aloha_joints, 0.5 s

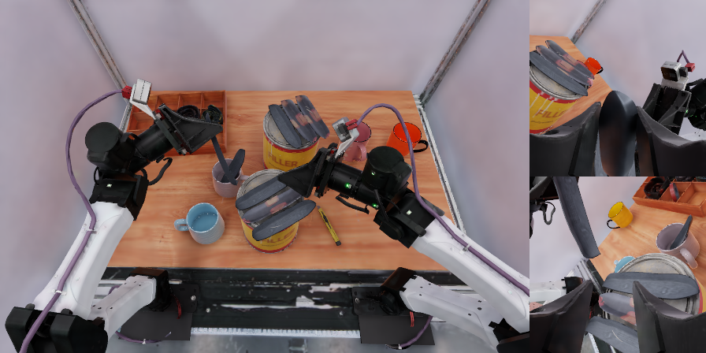R joints 41 54 48 0 -18 36, 211 -27 307, 51 86 -11, 64 -46 -62, 41. L joints -6 57 49 22 47 -51, 282 131 379, 58 -80 16, -66 -35 66, 36. Camera -118 12 854, 51 2 -86, 2 -100 -2
[-0.102, 1.002, 0.853, 0.386, 0.825, -0.897, 0.42, 0.720, 0.950, 0.840, 0.003, -0.315, 0.626, 0.47]

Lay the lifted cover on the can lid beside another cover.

[-0.279, 1.024, 0.849, 0.680, 0.719, -1.177, 0.00, 0.788, 0.864, 0.597, 0.518, -0.372, 0.863, 0.47]
